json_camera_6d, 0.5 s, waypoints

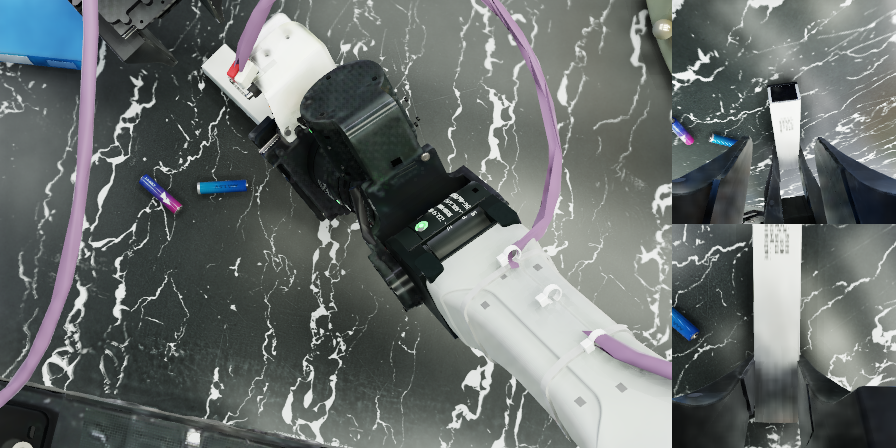R -23 -64 764, -50 -38 78, 70 -71 10, 28. L -122 -159 715, 10 7 99, 73 -68 -2, 46. Camera 767, 0 -13 -99
{"right": {"position": [-0.023, -0.064, 0.764], "rotation": [-0.514, -0.595, -0.618, 0.700, -0.707, 0.099], "gripper": 0.028}, "left": {"position": [-0.122, -0.159, 0.715], "rotation": [-0.678, -0.725, 0.122, 0.728, -0.685, -0.024], "gripper": 0.046}}

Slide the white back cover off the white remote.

{"right": {"position": [-0.031, -0.069, 0.765], "rotation": [-0.522, -0.575, -0.630, 0.682, -0.725, 0.097], "gripper": 0.000}, "left": {"position": [-0.123, -0.157, 0.733], "rotation": [-0.730, -0.654, 0.201, 0.678, -0.731, 0.084], "gripper": 0.046}}
